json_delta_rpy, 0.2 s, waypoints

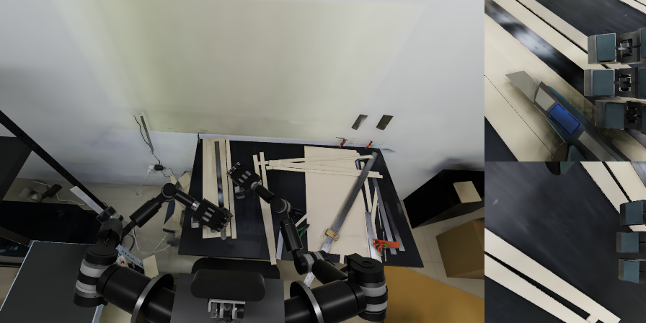R 547 -3 71, -1 -24 -97, -99 -13 4, 74, tips -111 -53 139, -128 -135 134, -105 -158 138, -81 -176 131. L 378 130 16, 49 7 -87, 17 -99 2, 23, tips -110 66 131, -103 105 126, -71 114 124, -49 133 118. Camera -87 -24 1340, 54 1 -84, 5 -100 2

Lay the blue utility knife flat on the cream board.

{"right": {"position": {"x": -7.6, "y": 1.7, "z": -1.6}, "rotation": {"roll": 0.5, "pitch": 0.0, "yaw": -0.5}, "grip": 0.64, "thumb": {"thumb_x": -0.3, "thumb_y": 0.5, "thumb_z": 0.2}, "index": {"index_x": 0.2, "index_y": 0.3, "index_z": 0.0}, "middle": {"middle_x": 0.0, "middle_y": 0.1, "middle_z": 0.0}, "ring": {"ring_x": -0.4, "ring_y": -0.6, "ring_z": 0.0}}, "left": {"position": {"x": 0.1, "y": 0.2, "z": 1.1}, "rotation": {"roll": 0.1, "pitch": 0.0, "yaw": -0.4}, "grip": 0.26, "index": {"index_x": 0.1, "index_y": 0.5, "index_z": 3.2}, "middle": {"middle_x": -6.2, "middle_y": 8.6, "middle_z": 4.0}, "ring": {"ring_x": -5.8, "ring_y": 8.6, "ring_z": 3.6}}}
